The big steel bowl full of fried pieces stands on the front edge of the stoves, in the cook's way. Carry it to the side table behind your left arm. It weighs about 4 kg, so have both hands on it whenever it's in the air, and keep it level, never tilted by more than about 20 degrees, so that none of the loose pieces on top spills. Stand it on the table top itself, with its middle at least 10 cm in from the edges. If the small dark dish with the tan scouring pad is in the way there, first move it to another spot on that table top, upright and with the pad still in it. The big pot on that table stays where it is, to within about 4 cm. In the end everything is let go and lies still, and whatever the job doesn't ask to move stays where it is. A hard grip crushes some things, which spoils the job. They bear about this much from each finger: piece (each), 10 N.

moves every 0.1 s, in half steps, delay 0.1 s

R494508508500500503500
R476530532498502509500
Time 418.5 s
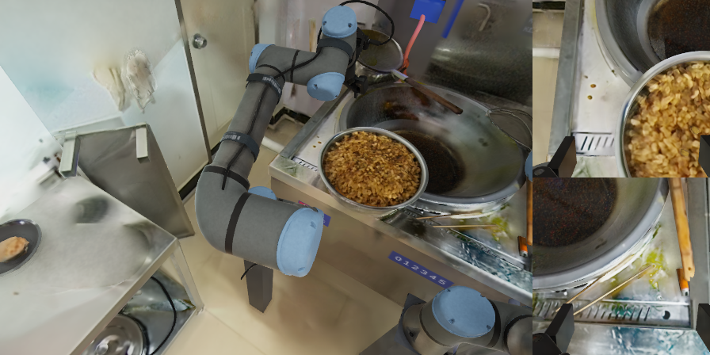C551 R679649376524588541585501448088 L559647454527587542584500446087

R445562564496502517500
R414594590493504525500
R386618598489506530500
R365634596485510531500
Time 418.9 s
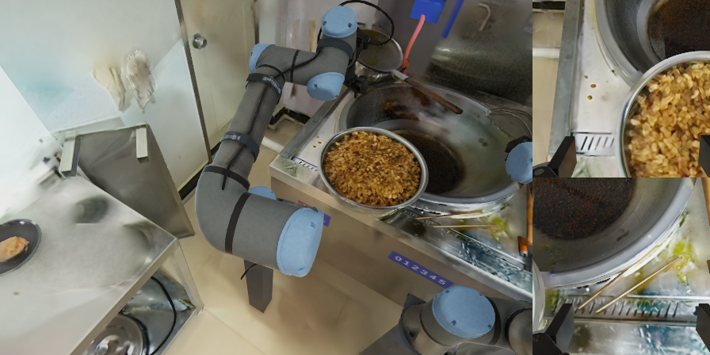C551 R668660387515591538584509446088 L559647454527587542584500446087

R349642583480512530500
R344642564479512529500
R352632542477512525500
R370614520479510519500
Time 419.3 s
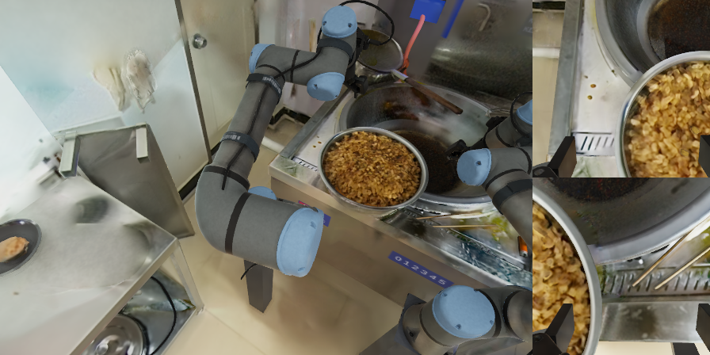C551 R639688402498597525576517438088 L559647454527587542584500446087

R398588507481508513500
R435556501488506508500
R469526500495504503500
R490508500
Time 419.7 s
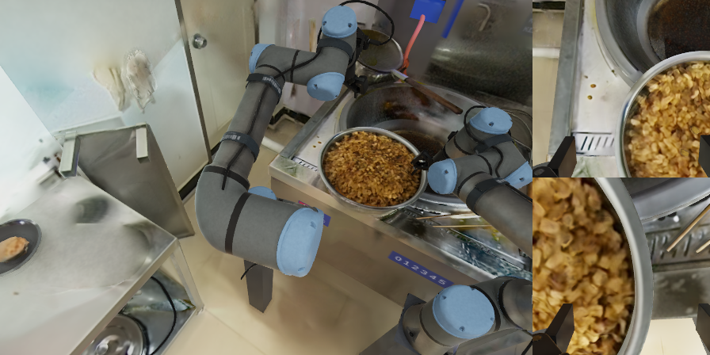C551 R625700402493598516572516433088 L559647454527587542584500446087

hold
hold
hold
L503534513492502504500
L509618536473510511500
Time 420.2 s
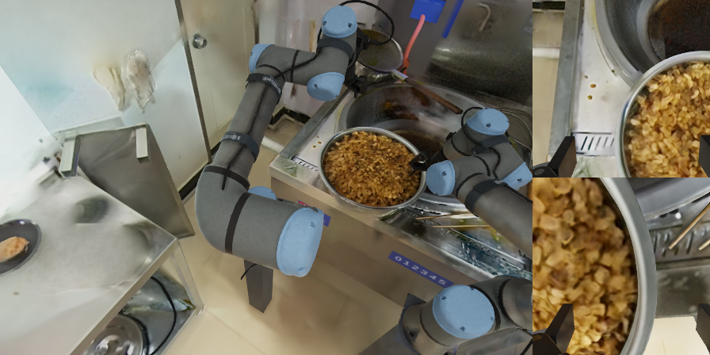C551 R625700402493598516572516433088 L559647454526587541584500446087

L511720553448520517500
L504782542432526517500
L496770515431524511500
L492692494449516505500
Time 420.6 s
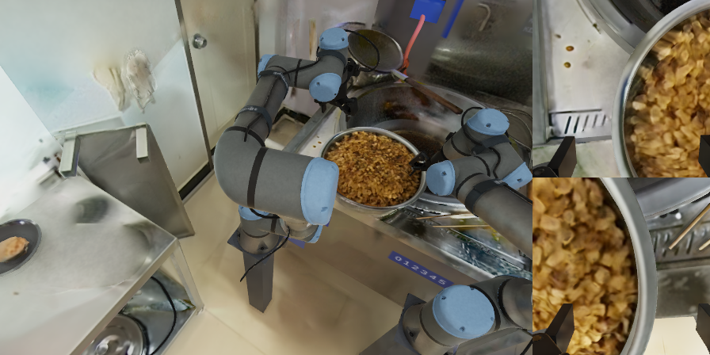C551 R625700402493598516572516433088 L560691461520598503577486437087

L495590493476508501500
L498522496494502501500
hold
hold
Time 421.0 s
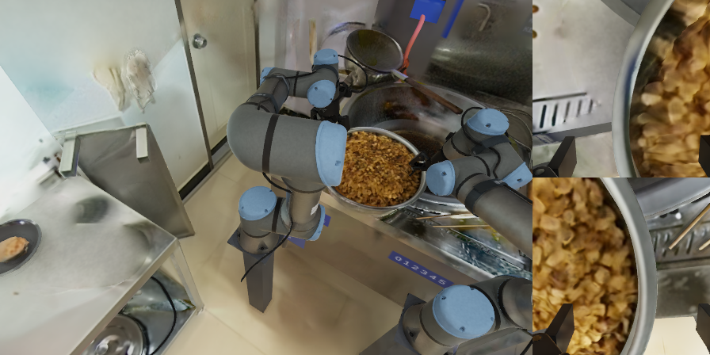C551 R625700402493598516572516433088 L559702460520598492575480437087

hold
hold
R500500500500500500460 L500502500500500500460
R500502500500500500460 L500504500498500499460
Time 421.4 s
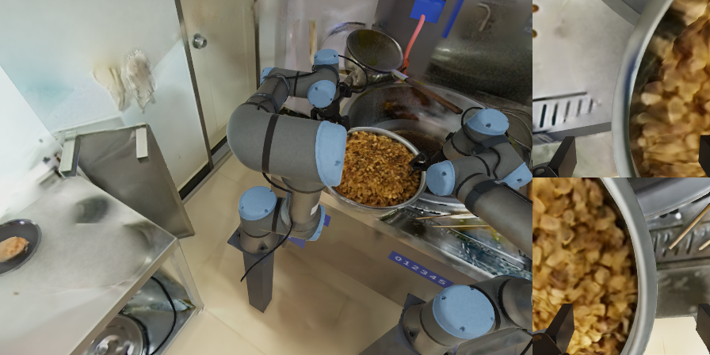C551 R625700402493598516572516433087 L559702460520598492575480437085

R500504500500500500460 L500506500498500499460
R500504500500500500460 L501508498498500499460
R500504500498500499471 L501508498500500500470
R499504502498500499477 L501506498500500500480
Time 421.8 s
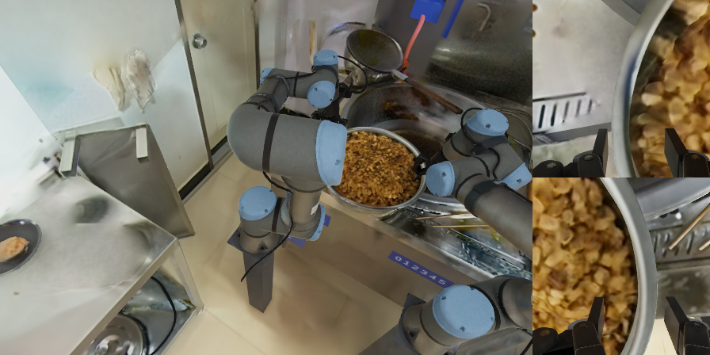C551 R625701402493598516572516433033 L559703460520598492575479437029

R499506502497500500491 L501506498500500500495
L501506498
R499502502 L501508498
R502502501 L500508500
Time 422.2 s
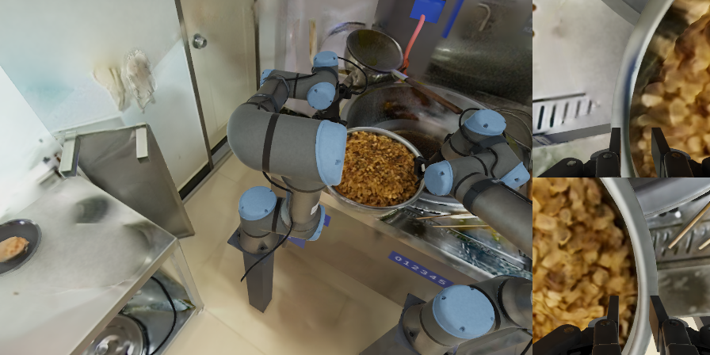C551 R625702402493599515573515433024 L559703460520598492575480437024

R502502501 L500508500
R500504500 L501506498
R500504500 L501506498497500500500
R500504500 L501506498
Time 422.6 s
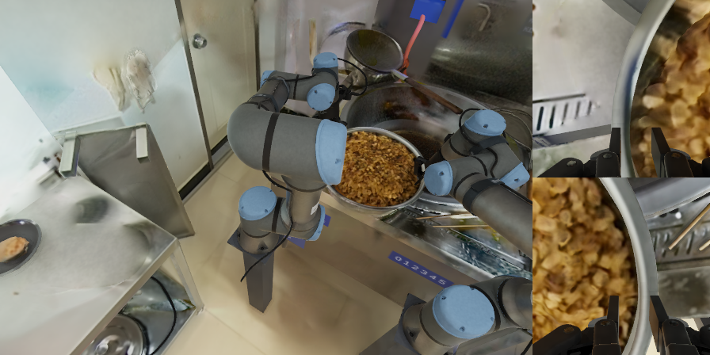C551 R625702403493599515573516433024 L560704460520598492575480437024

R500504500 L501506498
R498504499 L502504501
R497506500 L503506500
R499504502 L501506498
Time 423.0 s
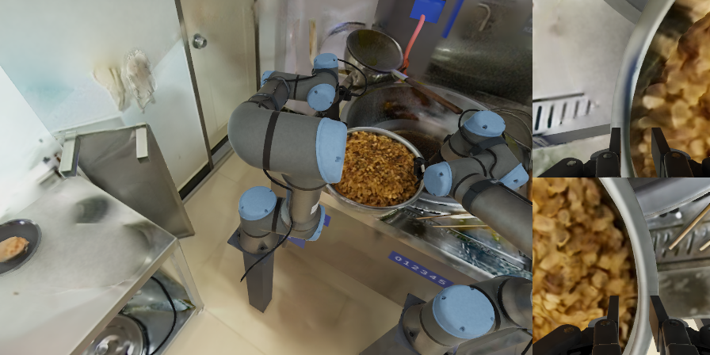C551 R625703403493599515572516433024 L560705460520598491575479437024

R499504502 L501506498
R500504500 L501506498
R500506500 L503506500
R500506500 L501508498
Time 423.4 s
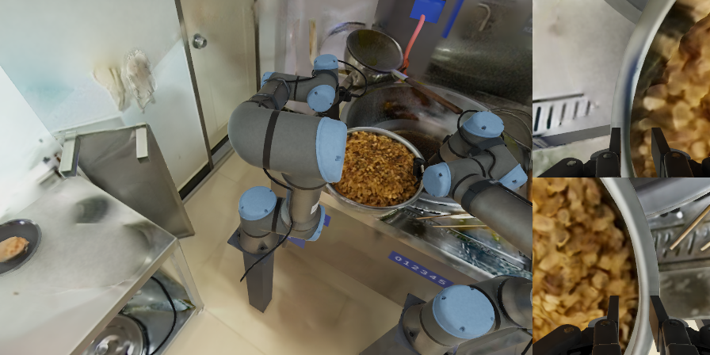C551 R624704403493599515573516433024 L560706460520598491575479437024

R500506500 L501508498
R500506500 L501508498
R499506502 L503506500
R499506502 L503506500
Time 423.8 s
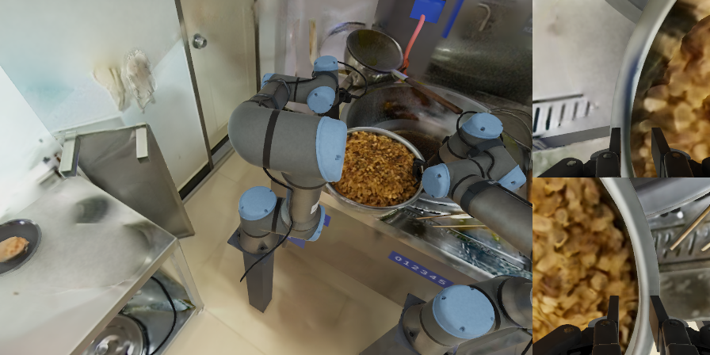C551 R624705403493599515573516433024 L560707460520598491575479437024

R499506502 L501506498
R500506500 L501506498
R500506500 L501506498
R500504500 L503508500
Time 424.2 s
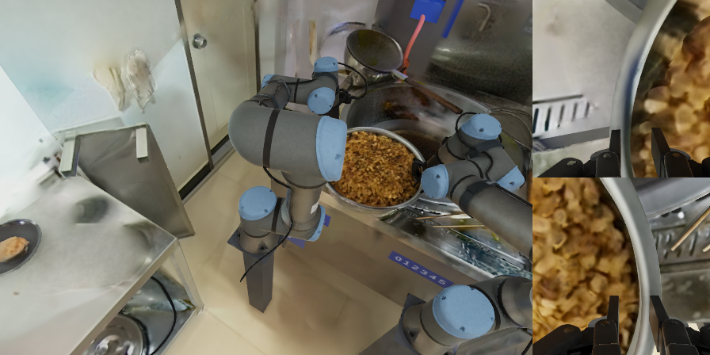C551 R624706403493599515572516433024 L560708459520598491575479437024

R499506502 L501508498
R499506502 L501508498
R499506502 L501506498
R500506500 L503506500
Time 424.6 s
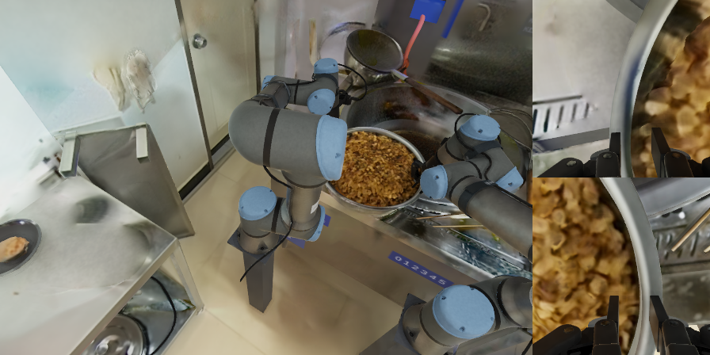C551 R624707403493599515572516433024 L560709459520598491575479437024

R500506500 L503506500
R500506500 L501506498
R499504502 L501506498
L501506498
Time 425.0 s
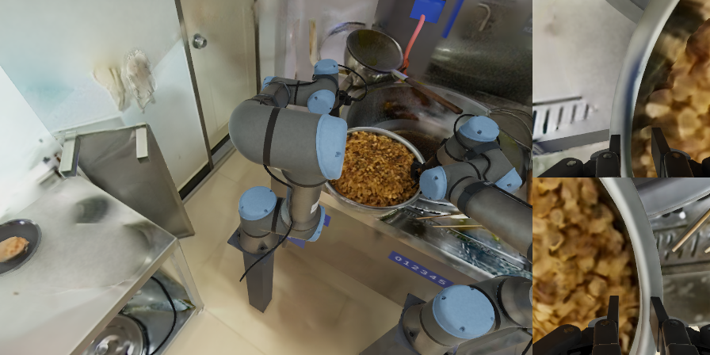C551 R624708403493599515572516433024 L561710459520598491575479437024

R500504500 L501506498
R500506500 L501506498
R500506500 L501506498
R499506502 L503506500
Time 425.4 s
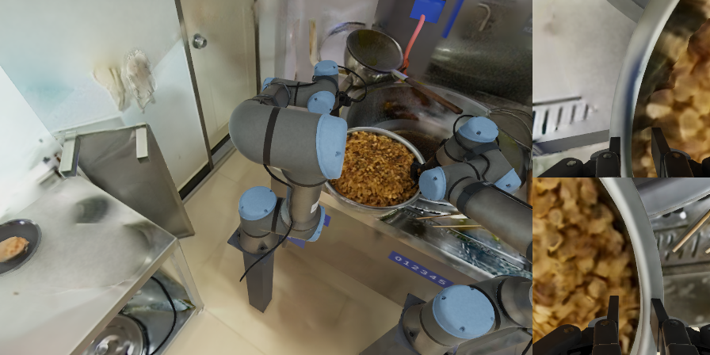C551 R624709403493599515572516433024 L561711459520598491575479437024

R499506502 L501506498
R499506502 L501506498
R500506500 L501508498
L503506500
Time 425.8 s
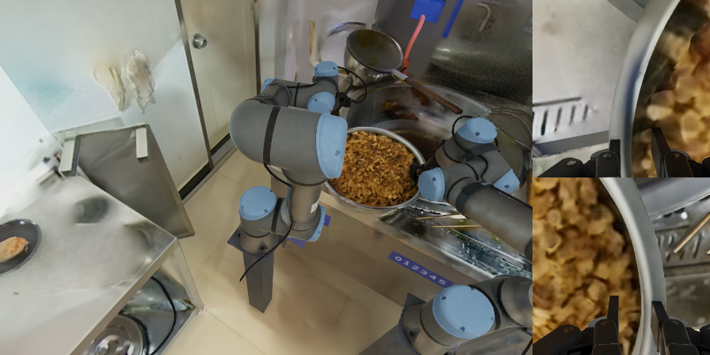C551 R624709404493599515572516433024 L561712459520598491575479437024

R500504500 L503506500
R500504500 L501504498
R500500500 L500500500
R500500500
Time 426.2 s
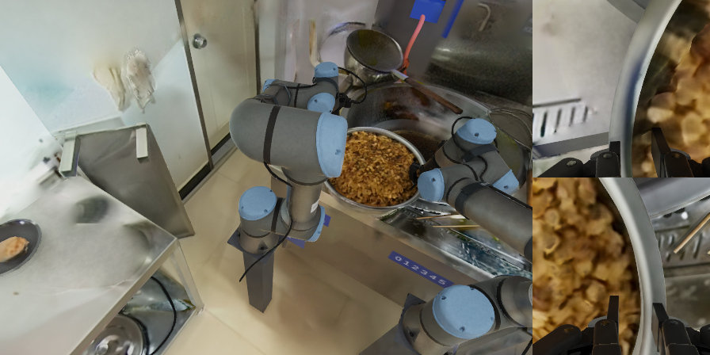C551 R624710404493599515572516433024 L561712459520598491575479437024

L500498500
L499498502
L499496502
L497496503
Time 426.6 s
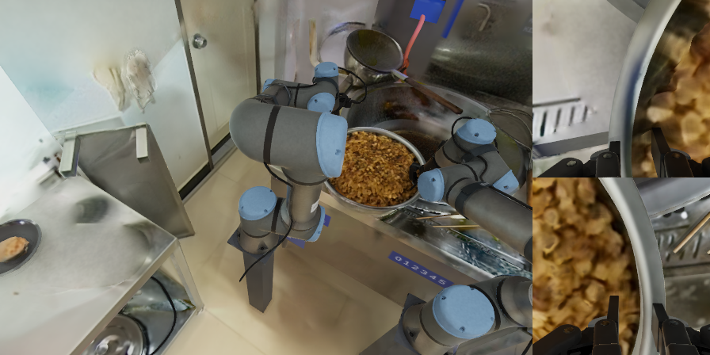C551 R624710404493599515572516433024 L561712459520598491575479437024

L500496503
R500502500
R500504500
R500504500
